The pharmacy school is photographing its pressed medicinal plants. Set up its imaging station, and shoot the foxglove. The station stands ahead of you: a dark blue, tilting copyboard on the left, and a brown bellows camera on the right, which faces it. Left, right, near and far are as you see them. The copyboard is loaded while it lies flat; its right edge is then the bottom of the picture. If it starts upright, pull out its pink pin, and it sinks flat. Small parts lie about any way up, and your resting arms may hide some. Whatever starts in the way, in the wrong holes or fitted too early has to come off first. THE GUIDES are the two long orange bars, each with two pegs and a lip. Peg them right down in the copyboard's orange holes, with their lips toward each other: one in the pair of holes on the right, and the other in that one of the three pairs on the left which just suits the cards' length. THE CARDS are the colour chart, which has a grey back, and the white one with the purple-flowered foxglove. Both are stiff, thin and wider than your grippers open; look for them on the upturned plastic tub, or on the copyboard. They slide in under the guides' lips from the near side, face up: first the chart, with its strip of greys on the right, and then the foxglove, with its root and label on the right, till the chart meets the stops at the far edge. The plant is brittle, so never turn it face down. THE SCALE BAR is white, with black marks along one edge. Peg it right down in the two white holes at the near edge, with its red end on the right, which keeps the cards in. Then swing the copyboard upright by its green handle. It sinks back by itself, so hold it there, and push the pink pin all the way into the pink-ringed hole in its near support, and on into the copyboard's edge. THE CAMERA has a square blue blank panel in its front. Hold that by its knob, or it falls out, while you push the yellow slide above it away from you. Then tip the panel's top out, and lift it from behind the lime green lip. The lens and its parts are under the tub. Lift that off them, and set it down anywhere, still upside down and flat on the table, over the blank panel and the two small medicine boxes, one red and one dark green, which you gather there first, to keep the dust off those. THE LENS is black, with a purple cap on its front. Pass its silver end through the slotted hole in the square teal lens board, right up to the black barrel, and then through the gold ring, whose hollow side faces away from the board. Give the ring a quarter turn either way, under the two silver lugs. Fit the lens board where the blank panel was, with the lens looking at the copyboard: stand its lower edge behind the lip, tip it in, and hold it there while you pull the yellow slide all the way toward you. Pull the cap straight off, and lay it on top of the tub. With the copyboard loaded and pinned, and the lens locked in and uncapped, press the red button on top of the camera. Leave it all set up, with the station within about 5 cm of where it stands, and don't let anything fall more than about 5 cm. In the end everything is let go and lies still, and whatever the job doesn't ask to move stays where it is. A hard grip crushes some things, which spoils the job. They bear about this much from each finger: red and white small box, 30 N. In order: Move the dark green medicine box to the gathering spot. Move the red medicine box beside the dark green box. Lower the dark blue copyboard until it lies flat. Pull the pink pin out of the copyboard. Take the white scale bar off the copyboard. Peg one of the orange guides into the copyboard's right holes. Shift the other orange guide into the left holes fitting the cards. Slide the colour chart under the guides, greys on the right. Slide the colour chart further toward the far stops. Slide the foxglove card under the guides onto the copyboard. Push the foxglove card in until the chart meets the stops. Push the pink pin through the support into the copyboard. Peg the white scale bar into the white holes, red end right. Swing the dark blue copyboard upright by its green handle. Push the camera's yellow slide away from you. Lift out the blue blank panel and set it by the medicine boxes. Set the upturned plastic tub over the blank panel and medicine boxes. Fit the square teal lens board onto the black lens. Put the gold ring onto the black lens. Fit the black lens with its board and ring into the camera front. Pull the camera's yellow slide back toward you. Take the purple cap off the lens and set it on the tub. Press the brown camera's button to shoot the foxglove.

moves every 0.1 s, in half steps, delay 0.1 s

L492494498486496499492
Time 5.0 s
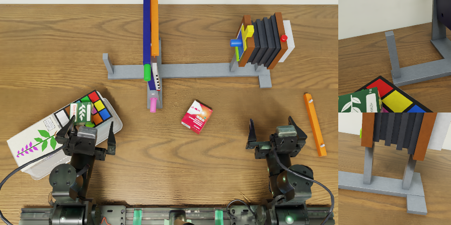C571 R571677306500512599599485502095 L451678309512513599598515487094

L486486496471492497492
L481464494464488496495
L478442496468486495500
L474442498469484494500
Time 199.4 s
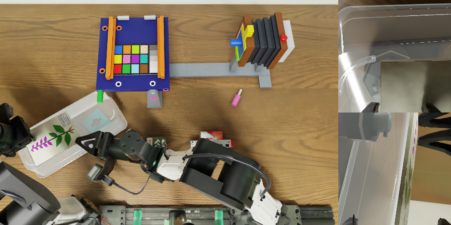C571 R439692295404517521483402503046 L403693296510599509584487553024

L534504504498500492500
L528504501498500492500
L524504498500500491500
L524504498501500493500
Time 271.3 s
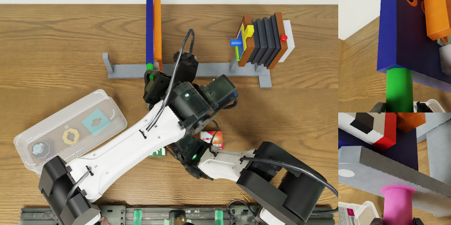C571 R492697324457541581570572501016 L490650327452545575570572501016

R501496511 L507502501
R498498505502502499520 L507502501502502504525
R495500503502500499520 L507502501502502504525
R496500502502500499515 L505500502502502504517
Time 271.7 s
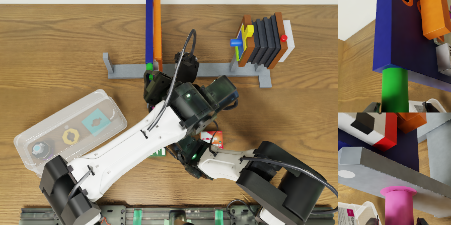C571 R491697324457541581570572501028 L491650327452545576568573499031

L495492503
L495490503
L495490503
L495492503
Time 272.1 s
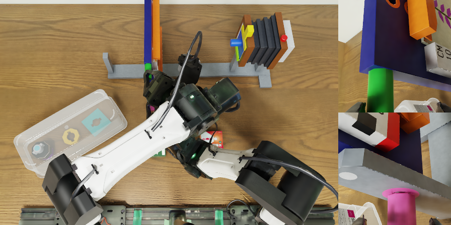C571 R491697324457541581570571501036 L491651327452545576567575498040

L495492503
L495492503
L496494502
L496494500
L497494499
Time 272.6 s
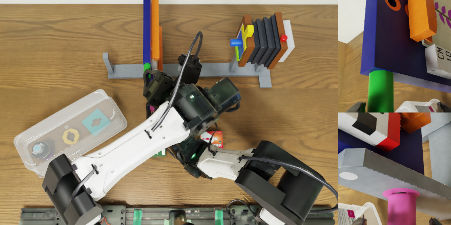C571 R491697325457541581570571501036 L491651327452544576566575499040

L497494499
L497496499
L497496499
L499496498
L499496498
hold
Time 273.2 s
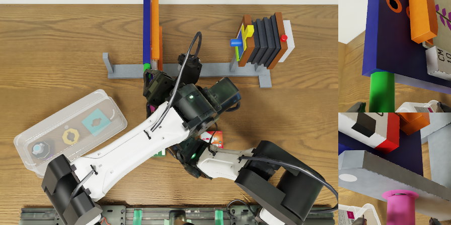C571 R491697325458540581570571501036 L491650327452544576567574499040

hold
R506504494
R512506489499500498500
R525494466
R539478445499500498500
R538456439502500504500
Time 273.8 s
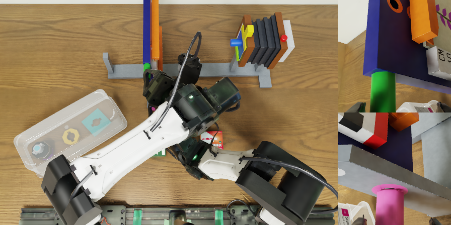C571 R493698322459542581571570500036 L491650327452544576567574499040

R550446458505502504500
R568454475502502499500
R575464483500504496500
R578462497501502493500
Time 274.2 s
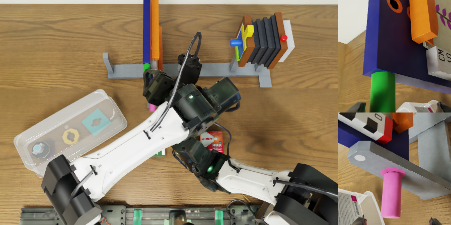C571 R501690316459541581572570502036 L491650327452544576567574499040

R577464504502498490500
R576468507501496488500
R575474505499494485500
R577482504498492483500
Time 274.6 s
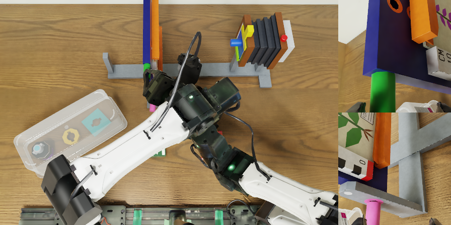C571 R515684318464543583576565499036 L491650327452544576567574500040

R570482504498492483500
R565474506500490482500
R562464510500490479500
R558444519504490482500
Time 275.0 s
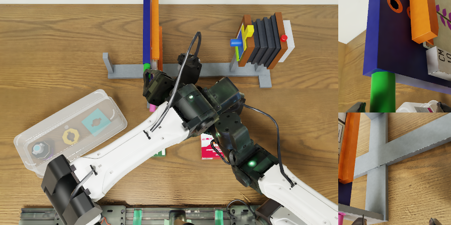C571 R529683319471550582583556495036 L491650327452544576567574500040

R529440516509488491500
R505454509508488498500
R493474499505488502500
R495480498504492503500
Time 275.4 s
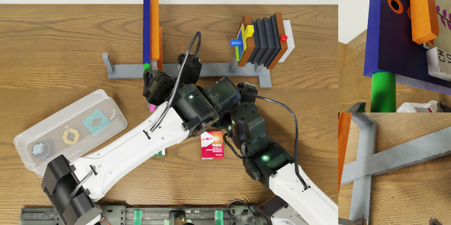C571 R535678322473551581587550498036 L491650327453544576567574500040

R497480499503496505500
R497480499503496505500
R497482499
R498486501
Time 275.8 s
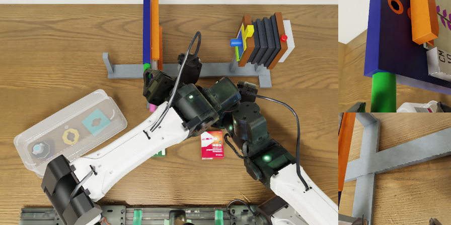C571 R534677322470550581586550500036 L491650327453544576567574500040

R498494501
hold
hold
hold
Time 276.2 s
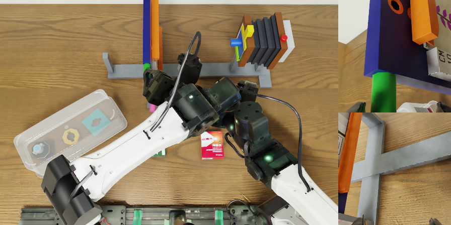C571 R534675322469549581586551502036 L491650327453544576567574500040

R502494499503502501500
R502488499
R529478507504502500500
R555472518505502497500
R568468525504500495500
R554458533503494485500 L499502478
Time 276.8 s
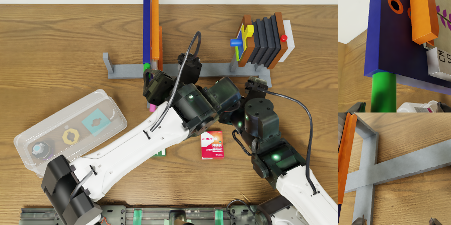C571 R541672324473548583586551498036 L491650327453544576567574500040

R539452538502490474500 L500502453
R525454539501490472500 L503502446
R521456543500492466500 L521520450507496483505
R521454548500496462500 L530540454508492473505
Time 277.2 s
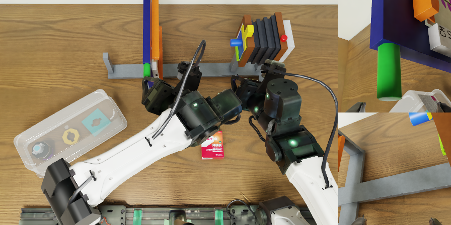C571 R549663330477551583591542499036 L491649321452544576566575499041

R518462542501498468500 L527546465506492474500
R527464542500502462500 L536562474504492469500
R534468543494504455500 L545574483502490461500
R538456554497504452500 L553582485501490459500
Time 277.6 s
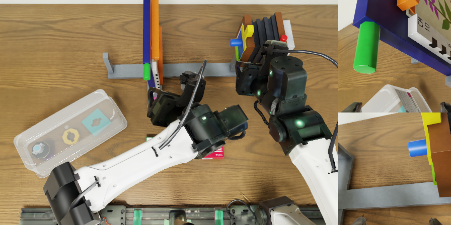C571 R551655337483555582596526502036 L496653317457546577578563506044

R539448561501504452500 L552586483495490462500
R534460552503504460500 L543580486494492472500
R526496554501504472500 L549588485491492471500
R519528558497504481500 L555596484494492467500
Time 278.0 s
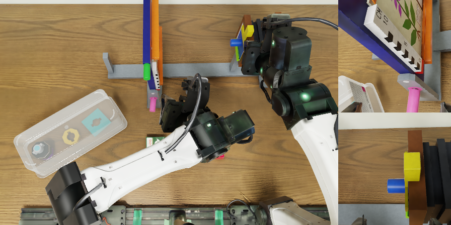C571 R555645345495556583600507502036 L503659316466553578590542512044

R513536545496504488500 L560604481492492464500
R509526525498504492500 L558606481489492463500
R507510510500504496500 L553600485486492462500
R508506507 L549596490486492460500
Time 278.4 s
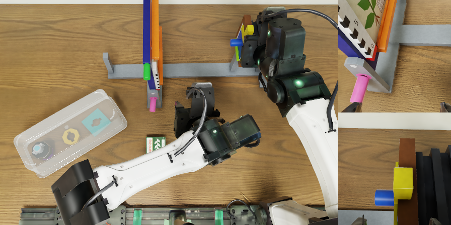C571 R556649351498557582600501502036 L513669316477559578597517516044

R506508506 L544590493484492461500
R506508506 L540588494485494463500
R506508506 L533582498485494463500
R503508505 L530576500485496463500
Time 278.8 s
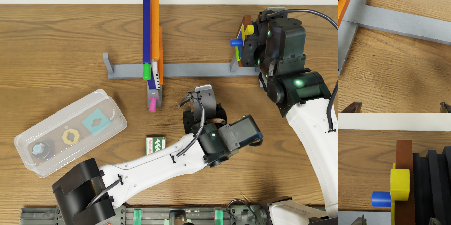C571 R557649351499557582600500501036 L522676316491564576597489520044

R502508504 L522566507484496461500
R501504502 L519558510485496458500
L516546512485498458500
L514536513486500457500
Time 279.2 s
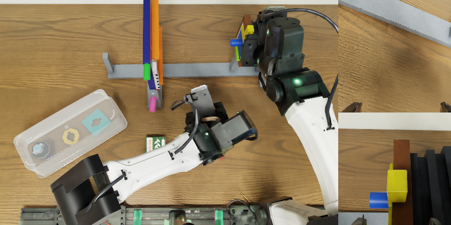C571 R557649352500557582600500500036 L528683319505566575591466524044

L513528516487500455500
L510526515487502455500
L509524518488502456500
L509522518486504457500
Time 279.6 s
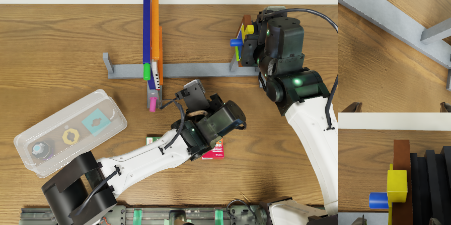C571 R557649352500557582600500500036 L531683325522563575577442526044

L508518519487504455500
L508516519487506455500
L507512521490508456500
L508510523493510454500
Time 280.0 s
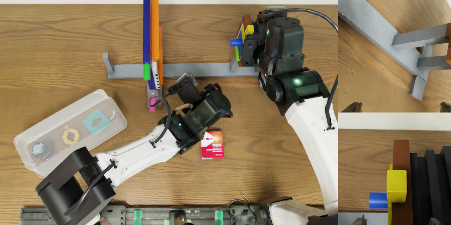C571 R557649352500557582600500500036 L533682331536555575558423528044

L506510524497514456500
L505514522501516459500
L508522523503518462500
L510534522503520467500
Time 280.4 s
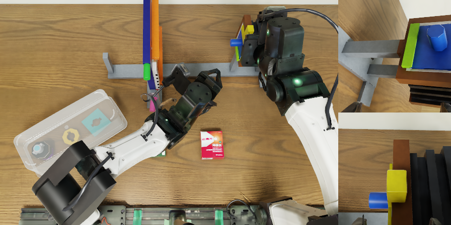C571 R557649352500557582600500500036 L533674339551535579532407520044

L510550524504522473500
L510552524506524474500
L512548527511524474500
L513550525511524478500
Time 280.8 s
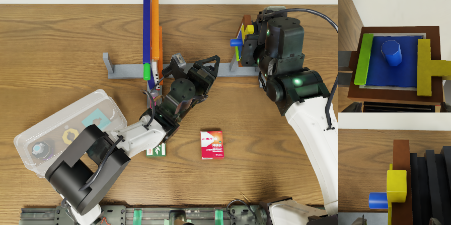C571 R557649352500557582600500500036 L534669347561510578509401506044

L514556513504522491500
L523548508499520498500
L529528507500516500500
L530518509500514500500
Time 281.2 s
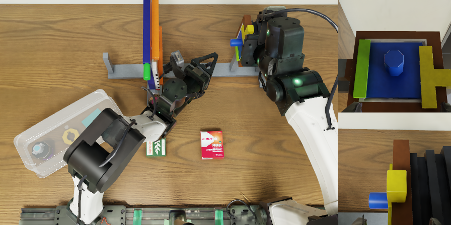C571 R557649352500557582600500500036 L536673351566501575501400501044

L524522507499510503500
L522528507499510503500
L522534507497508504500
L523538506497508506500
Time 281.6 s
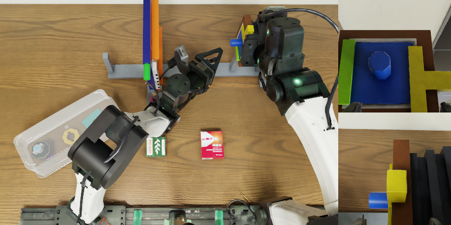C571 R557649352500557582600500500036 L538671354567498574498400499044

L522534507497508506500
L519534501498508505500
L514536497498508505500
L512538493497508506500
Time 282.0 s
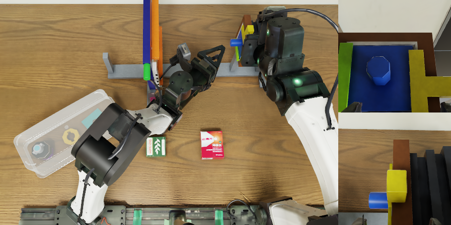C571 R557649352500557582600500500036 L540671355567498574498400499044

L511534494497508506500
L511532494498508505500
L511528494498508505500
L506518494499506503500
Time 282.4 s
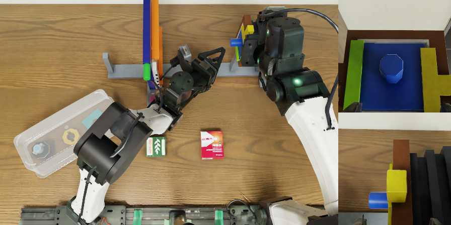C571 R557649352500557582600500500036 L541674355569500573500400501044

L504504495
hold
hold
hold
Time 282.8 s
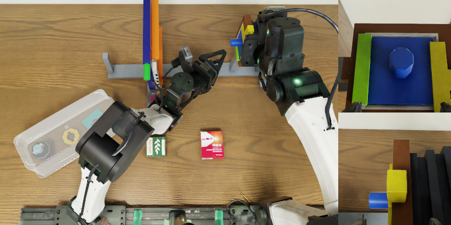C571 R557649352500557582600500500036 L542675354570501571500400501044

hold
R499514519 L515500519
R499524532500498500500 L527500533
R499532537 L532498539
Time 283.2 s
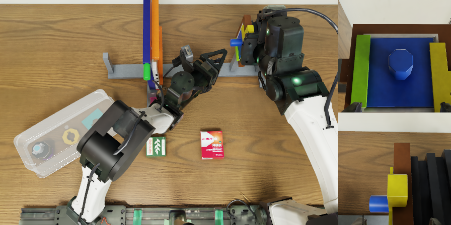C571 R557650353500556583600500500036 L543675356570500571500400500044

R499522523 L523500526
R498514517 L519500524
R498506517 L518500522
R500506516 L518502520
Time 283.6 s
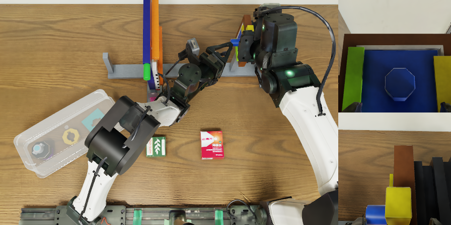C571 R557654358499557582600500500036 L547675361570500571500400500044

R499506514 L514502518
R499498512 L509502513
R499496512 L509502513
R500496513 L512502514
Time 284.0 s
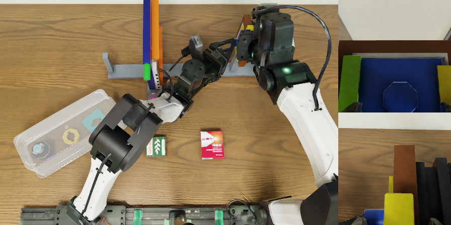C571 R557657360499558582600500501036 L549675364570500571500400500044

R500498516 L512502514
R500496516 L509502513
R499490512 L505504509
R500484509 L503504505
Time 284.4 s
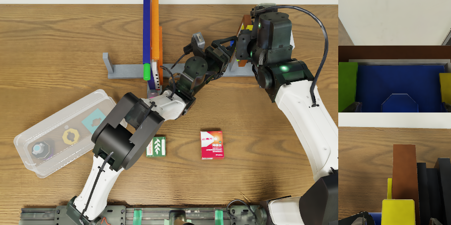C571 R557659361500559581600500500036 L551675365570500571500400500044

R499480507506498499500 L502504504
R499480507506500499500 L500504504
R498482505 L500502504
R498484505 L500502504
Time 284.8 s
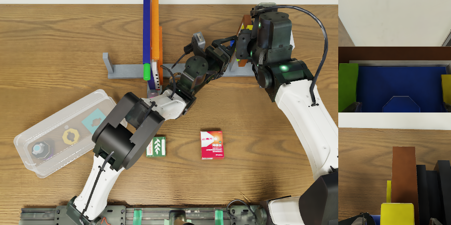C571 R557659362500558581600500501036 L551675366570500571500400500044

R498484505
R497484504
R499488503
R498494501
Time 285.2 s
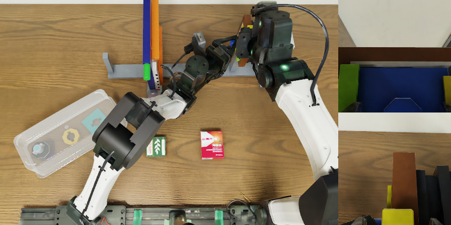C571 R557658362499557582600500501036 L551675366570501571500400501044

R498496501
hold
hold
R500500500499500498473 L498500501500500500465
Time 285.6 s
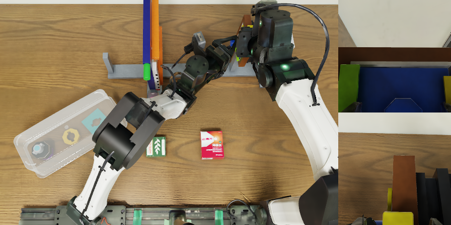C571 R557657362499557582600500501036 L551675366570501571500400501044

R500500500499500498473 L498500501500500500465
R500500500499500498487 L500500500500500500483
R502502499499500498494 L501502497500502500491
R502502499499500498494 L499502498500502500491
